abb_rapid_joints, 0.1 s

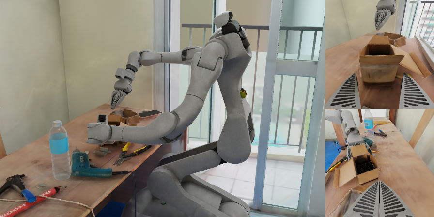R joints -23 -48 -47 -71 25 -13 73, 448 -114 133, 11 77 -63, 99 -15 -1, 0. L joints 58 43 21 -82 -20 5 -64, 378 96 48, 25 -85 -47, -96 -28 0, 119. Base. Camera -422 1683 845, 29 -89 -34, -95 -31 0
T_ROB_R: MoveAbsJ [-22.6,-47.9,-46.9,-71.3,25.0,-13.0,72.6], vmax, fine, tool0;
T_ROB_R: g_MoveTo 0.0;
T_ROB_L: MoveAbsJ [58.1,43.2,20.6,-82.2,-19.9,4.5,-63.6], vmax, fine, tool0;
T_ROB_L: g_MoveTo 118.8;
Set_base [0.0,0.0,0.0];

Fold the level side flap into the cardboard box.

T_ROB_R: MoveAbsJ [-21.5,-47.5,-50.3,-69.5,26.3,-10.8,70.4], vmax, fine, tool0;
T_ROB_L: MoveAbsJ [56.6,43.3,23.2,-81.4,-20.6,4.1,-61.9], vmax, fine, tool0;
